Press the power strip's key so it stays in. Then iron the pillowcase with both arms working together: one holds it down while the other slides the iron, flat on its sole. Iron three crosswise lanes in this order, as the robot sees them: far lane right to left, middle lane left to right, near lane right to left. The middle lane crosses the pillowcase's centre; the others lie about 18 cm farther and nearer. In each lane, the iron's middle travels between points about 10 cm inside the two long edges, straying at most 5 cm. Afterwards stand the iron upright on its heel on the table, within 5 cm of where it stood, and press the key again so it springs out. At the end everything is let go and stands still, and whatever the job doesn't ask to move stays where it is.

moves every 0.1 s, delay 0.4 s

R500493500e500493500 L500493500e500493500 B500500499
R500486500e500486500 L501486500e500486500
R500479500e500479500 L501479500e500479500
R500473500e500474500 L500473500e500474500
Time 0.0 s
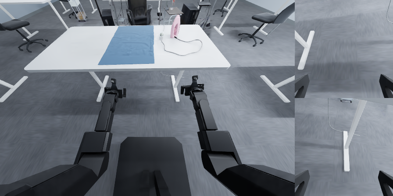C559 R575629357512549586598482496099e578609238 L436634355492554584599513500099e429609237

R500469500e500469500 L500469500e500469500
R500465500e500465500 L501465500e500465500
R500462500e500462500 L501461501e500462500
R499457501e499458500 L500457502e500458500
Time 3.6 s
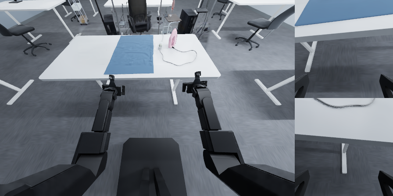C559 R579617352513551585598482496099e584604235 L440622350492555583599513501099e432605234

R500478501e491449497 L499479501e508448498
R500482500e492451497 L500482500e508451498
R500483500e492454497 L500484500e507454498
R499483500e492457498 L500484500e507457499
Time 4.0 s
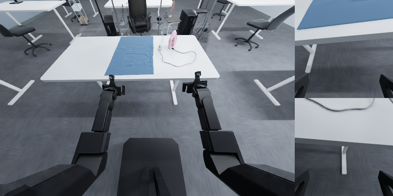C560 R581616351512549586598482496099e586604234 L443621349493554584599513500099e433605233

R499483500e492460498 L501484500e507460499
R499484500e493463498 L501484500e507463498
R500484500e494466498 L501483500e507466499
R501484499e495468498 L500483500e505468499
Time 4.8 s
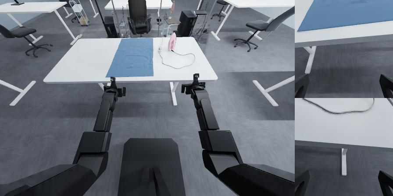C560 R578622352512549586598482497099e583605233 L440627348492554584599513501099e432606231

R500484500e499482499 L500484500e501482499
R500486500e499485499 L500487500e501485499
R500489500e499488499 L500490499e500488499
R500492500e500491499 L500493500e500491499
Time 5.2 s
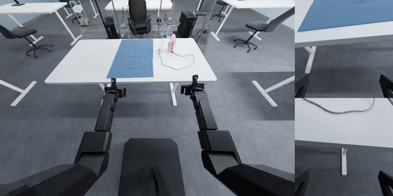C560 R581625355511550586598482498099e586605237 L443630351491554584599513502099e437606234

R500495500 L500496500
R500498500 L501498500
hold
hold
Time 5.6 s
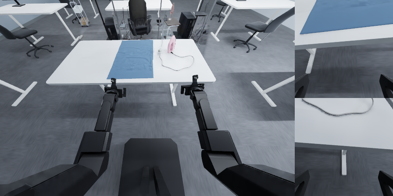C560 R577624351512550586598482497099e580606233 L438630349492554584599513501099e431606231

B505501502
B510502504
B515503505
B518504506
R500498501 B520505507
R500498501 B520505507
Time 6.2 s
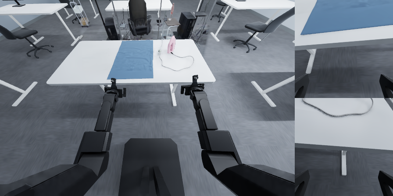C560 R577625352512550586598482497099e580606234 L438630349492554584599513501099e431606232

R500498501 B520506507
R500498501 B520506507
R501498501 B520506507
B520506507
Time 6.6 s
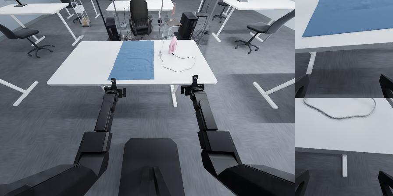C559 R579624354512550586598482497099e582605235 L440629352492554584599513501099e433605234

B520505507
B520505506
B520505506
B520505507
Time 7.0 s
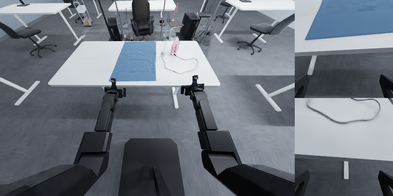C559 R578626357511550586598482498099e582607239 L439631353492554584599513502099e434607236

B520505507
B519506507
B519506507
B519506506
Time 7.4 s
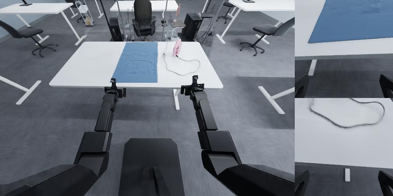C559 R576627355511550586598482497099e580607237 L437632352492554584599513501099e431608234

B520505507
B520505507
B520505507
B520505507
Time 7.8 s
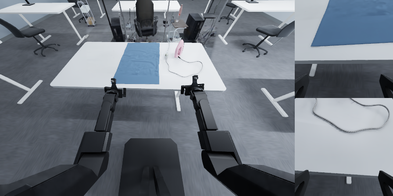C559 R577627355512550586598482496099e580607236 L439632352493554584599513500099e431608235

B520506507
B520506507
B520506507
B520505506
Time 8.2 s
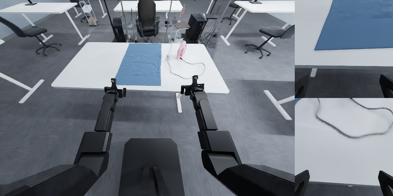C559 R578625351512550586598482496099e581605232 L440630349493554584599513500099e432606232

B520505506
B520505507
B520505507
B520506507
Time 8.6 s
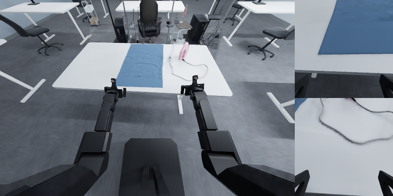C559 R579627351512550586598482497099e583607233 L441632348492554584599513501099e434608231

B520506507
B520506507
B520505506
B520505506
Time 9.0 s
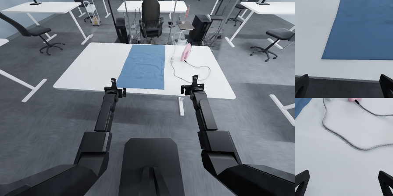C559 R577630352512550586598482497099e581611233 L439635349492554584599513501099e432611232

B520505507
B520505507
B520505507
B520506507
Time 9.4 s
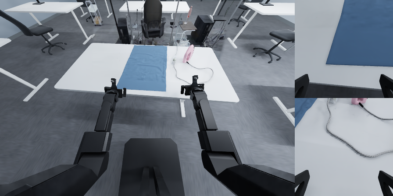C559 R577624355511550586598482498099e581604236 L438629351492554584599513501099e432605234

B520506507
B520506507
B520505507
B520505507
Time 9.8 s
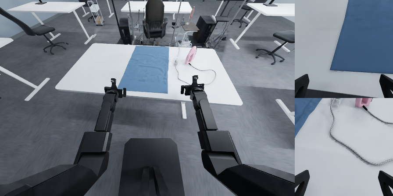C560 R581624356512550586598482497099e584604237 L442629353492554584599513501099e436605236

B520505506
B520505506
B520505507
B520505507
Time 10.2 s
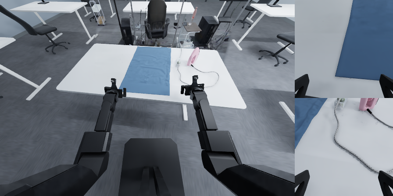C559 R573627356513550586598482496099e575607237 L434632355493554584599513500099e426608238

B520506507
B520506507
B520506507
B520505507
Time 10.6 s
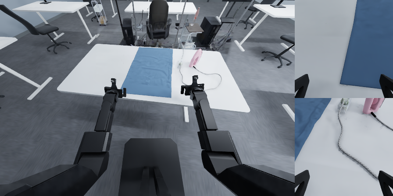C560 R580627357512550586598482496099e582607239 L441632355493554584599513500099e434608238

B520505507
B520505506
B520505506
B520505507
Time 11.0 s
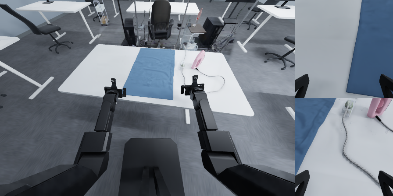C558 R578628355512550586598482496099e581608237 L440633353493554584599513500099e432609236

B520505507
B520505507
B520506507
B520506507
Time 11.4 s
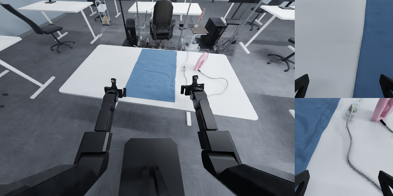C560 R580628350512550586598482497099e584608232 L442633348492554584599513501099e435609230

B520506507
B520505507
B520505507
B520505506
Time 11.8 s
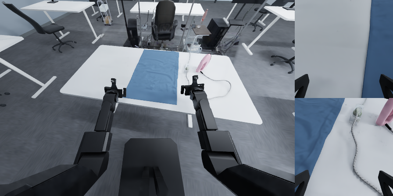C560 R579627355512550586598482497099e582607236 L440632352492554584599513501099e433608235

B520505506
B520505507
B520505507
B520505507
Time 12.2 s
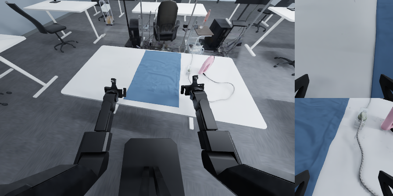C559 R578626355512550586598482497099e582606237 L440631352492554584599513501099e433607235

B520506507
B520506507
B520506507
B520505507
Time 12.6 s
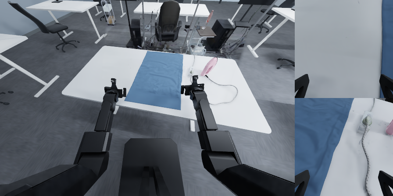C560 R577627354512550586598482497099e581608236 L439632351492554584599513501099e432608234

B520505506
B520505506
B520505507
B520505507
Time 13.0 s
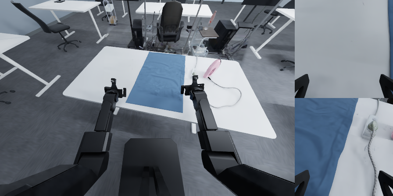C560 R581628354512550586598482497099e585608236 L442633351492554584599513501099e436609234

B520505507
B520505507
B520505507
B520505507
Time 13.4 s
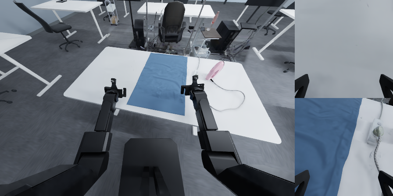C559 R578621354512550586598482496099e580602236 L439626353493554584599513500099e431602236

B520505507
B520505507
B520506507
B520506506
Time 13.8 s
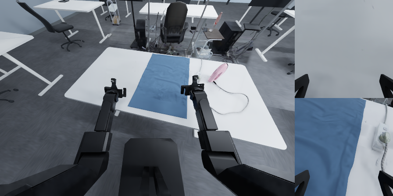C560 R578626352512550586598482497099e582606234 L440631350492554584599513501099e433607232

B520506506
B520505507
B520505507
B520505507
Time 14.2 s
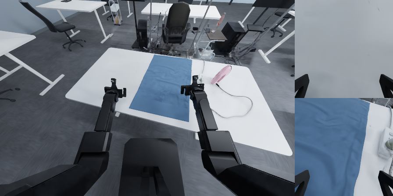C559 R579623351512550586598482497099e582603232 L440628348493554584599513500099e433604231

B520505507
B520505507
B520505507
B520505507
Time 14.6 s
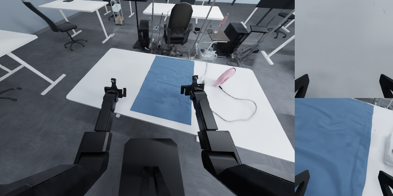C559 R576625356511550586598482498099e581605238 L438630352491554584599513502099e432606235

B520505506
B520505507
B520505507
B520505507
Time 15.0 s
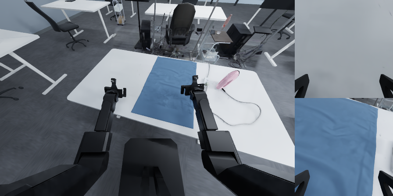C559 R582626356512550586598482497099e586607237 L444631353492554584599513501099e437607236

B520505507
B520505507
B520505506
B520505506
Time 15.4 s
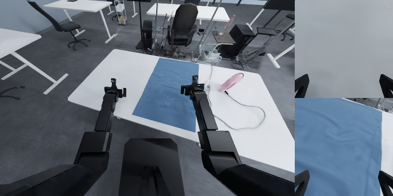C559 R579626355512550586598482497099e582606236 L441631353493554584599513500099e433607236

B521505507
B521505507
B521505507
B520506507
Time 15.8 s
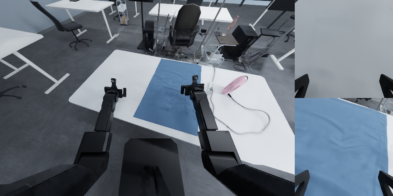C560 R579625355512550586598482497099e582606236 L440630352492554584599513501099e434607234

B520506507
B520506507
B520505507
B520505507
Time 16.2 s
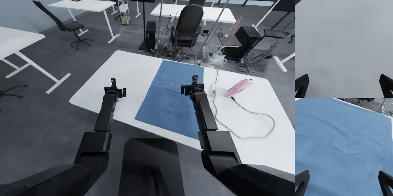C560 R579626357511550586598482498099e583606238 L440631353491554584599513502099e434607235

B520505506
B520505506
B520505507
B520505507
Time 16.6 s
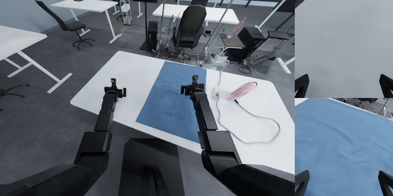C559 R576623355512550586598482497099e579603236 L438628352493554584599513500099e431604235

B520505507
B520505507
B521505507
B521505507
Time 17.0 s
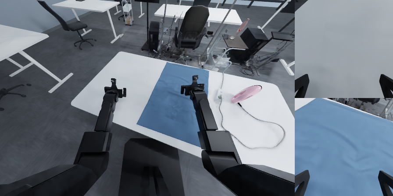C558 R579623356510550586598482499099e584604238 L440628351491554584599513502099e435604234

B521505507
B520505507
B520505506
B520505506
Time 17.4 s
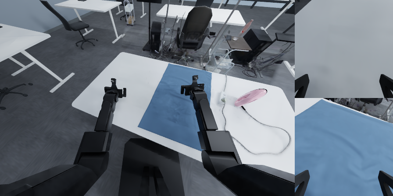C560 R579625354511550586598482497099e583605235 L440630351492554584599513501099e434606233

B520505506
B520505507
B520505507
B515504505
